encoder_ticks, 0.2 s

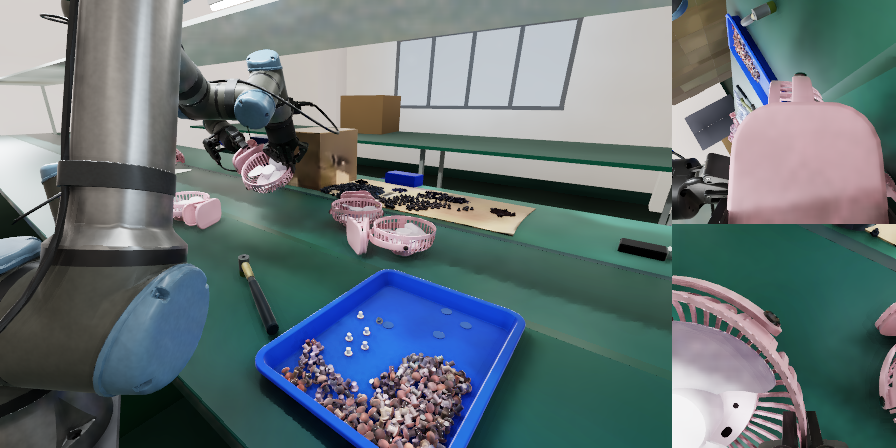R joints -35 -112 -98 -31 87 2, 530 200 184, 35 38 -86, 78 -62 4, 7. L joints -38 -106 -105 -124 44 -81, 457 363 200, 15 -93 -32, 41 36 -84, 80. Camera 162 -717 365, 46 82 -34, 87 -49 0
1651,776,931,1700,3040,2070,7,1611,839,855,643,2553,1124,80

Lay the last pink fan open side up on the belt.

1653,778,933,1703,3044,2069,0,1611,839,855,643,2553,1124,45
